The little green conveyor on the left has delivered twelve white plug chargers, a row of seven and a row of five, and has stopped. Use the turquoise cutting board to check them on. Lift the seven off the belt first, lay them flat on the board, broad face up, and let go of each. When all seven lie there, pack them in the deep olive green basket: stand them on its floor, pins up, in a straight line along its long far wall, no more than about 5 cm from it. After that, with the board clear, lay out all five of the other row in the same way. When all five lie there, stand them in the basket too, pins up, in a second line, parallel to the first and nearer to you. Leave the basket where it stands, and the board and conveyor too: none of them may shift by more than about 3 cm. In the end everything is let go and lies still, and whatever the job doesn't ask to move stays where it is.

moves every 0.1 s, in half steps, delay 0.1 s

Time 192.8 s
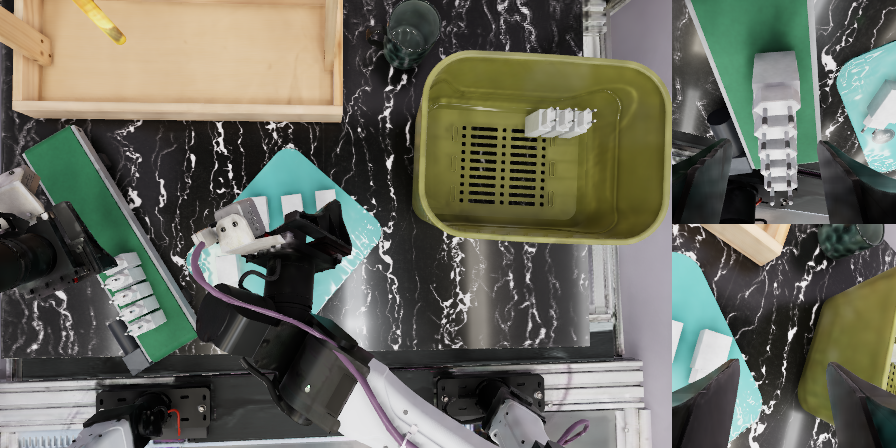C588 R494642260506545589575439526056 L415653235504600509592493539056

R442532478524514525500
R442532478525514529500
R437538473526514533500
R448532477522512526500
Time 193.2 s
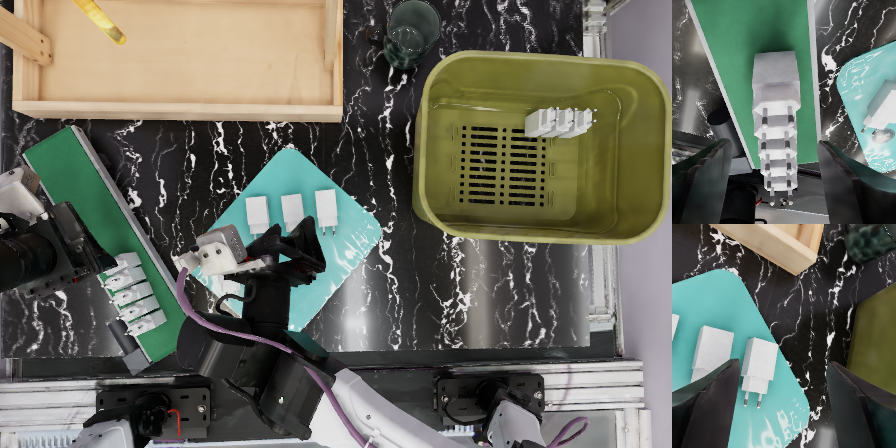C588 R485647254502539592582447521056 L415653235504600509592493539056

R447534475521512528500
R447534475523512532500
R442542470524512536500
R453538473521512528500
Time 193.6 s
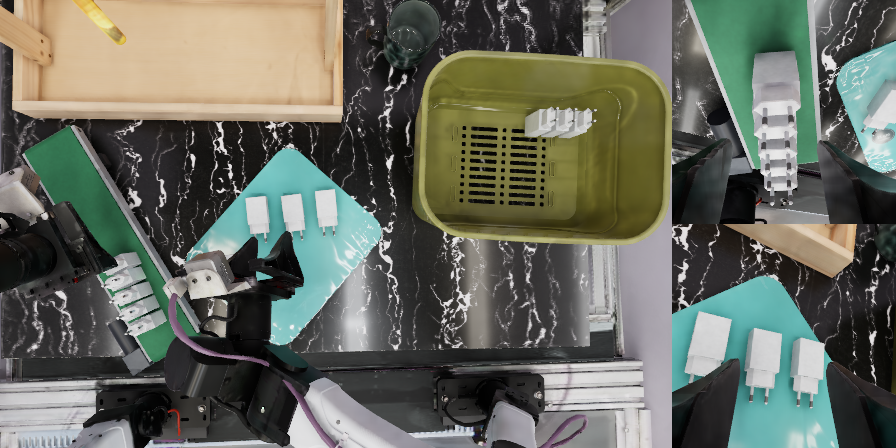C588 R477653249498534594589457517056 L415653235504600509592493539056

R452540470519510531500
R455538471519512533500
R449544464522512536500
R459542472519510529500
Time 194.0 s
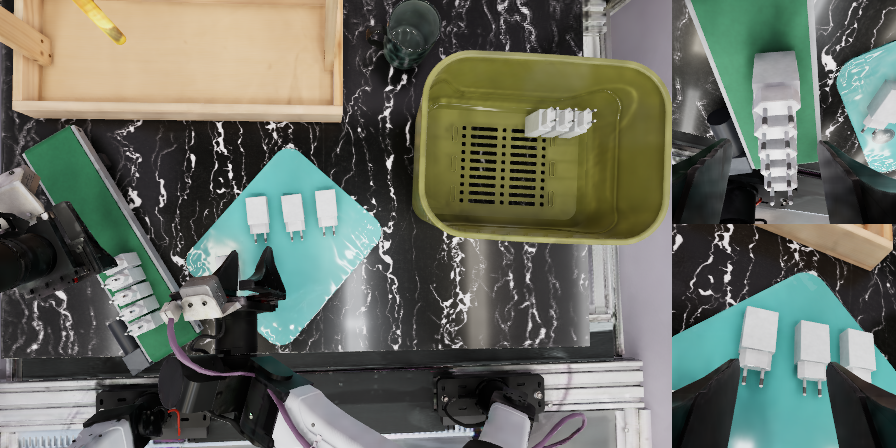C588 R469659243494528596594468515056 L415653235504600509592493539056

R462544467519510529500
R467538472517510531500
R467534470518510533500
R474536473514510528500
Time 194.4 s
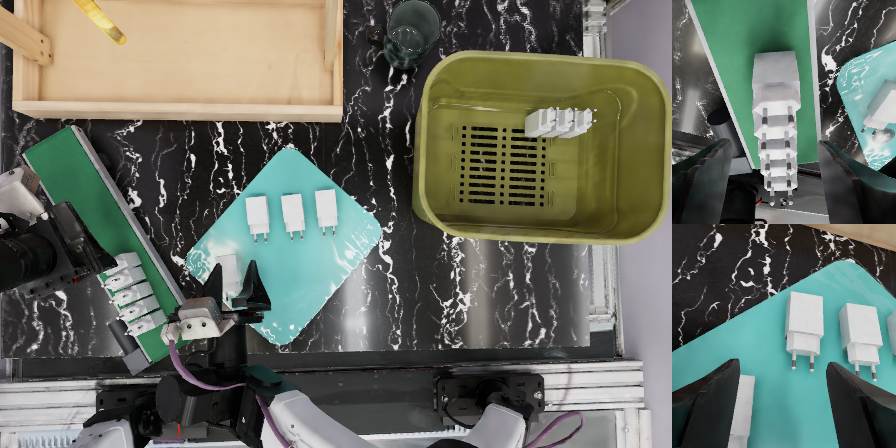C588 R462666237491523597597480514056 L415653235504600509592493539056

R483526479513510520500
R489518486512510518500
R492514492510510516500
R492516492509510514500
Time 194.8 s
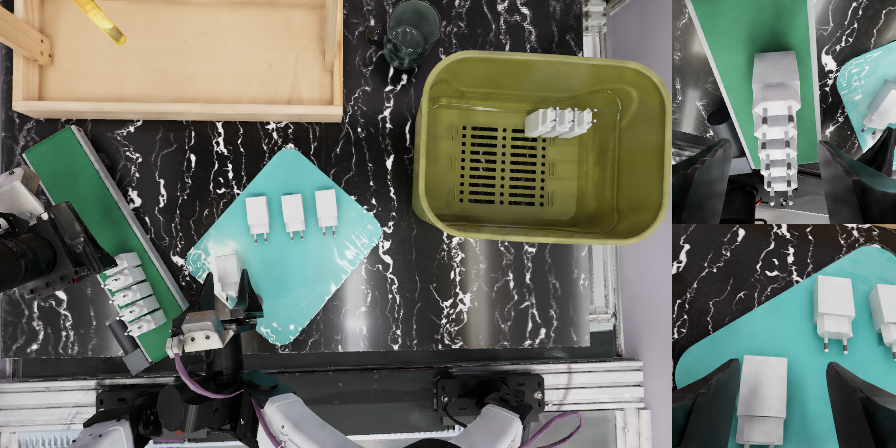C588 R459669234489519597598488514056 L415653235504600509592493539056

R494520489508510510500
R495522489508508510500
R494518489508508510500
R494512491508508510500
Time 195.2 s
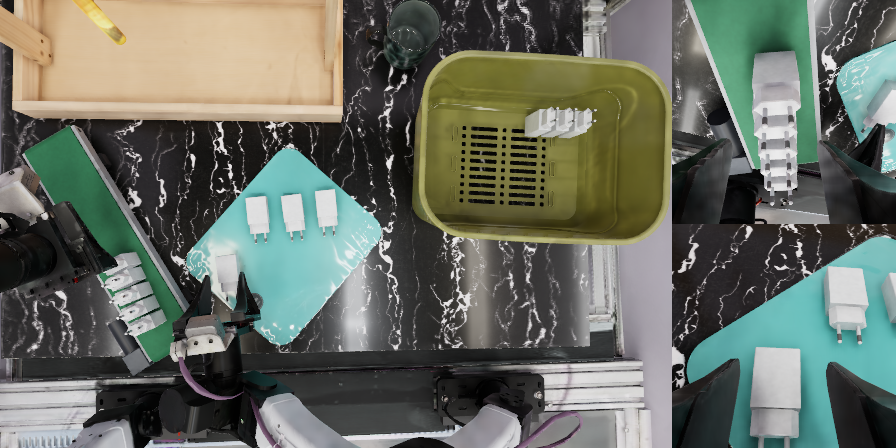C588 R457672232488518598599492514056 L415653235504600509592493539056

R496514491508508508500
R501512494508508507500
R503510497507508505500
R504506499507510503500
